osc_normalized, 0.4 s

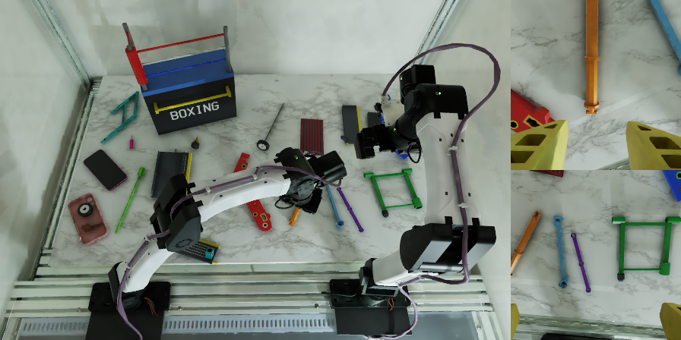R 277 -318 259, 23 2 -97, 11 -99 0, 93. L 214 -133 115, 22 -14 -97, -42 -91 4, 38. Camera -170 -5 946, 50 -1 -87, -1 -100 1

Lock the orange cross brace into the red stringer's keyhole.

[0.000, 0.000, 0.000, 0.000, 0.000, 0.000, -1.00, -0.006, 0.000, -0.010, 0.011, 0.002, -0.009, 0.19]
